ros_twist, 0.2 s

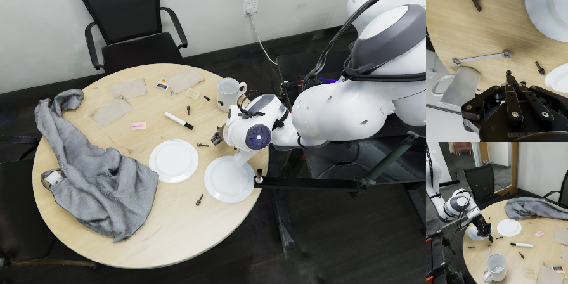R 423 -51 71, 16 -62 -77, 85 48 -21, 5. Camera 546 524 925, -9 -53 -85, -99 16 0

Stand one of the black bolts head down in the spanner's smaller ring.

twist: {linear: {x: 0.036, y: 0.004, z: -0.050}, angular: {x: 0.13, y: -0.52, z: -0.31}}
gripper: {position: 0.000}
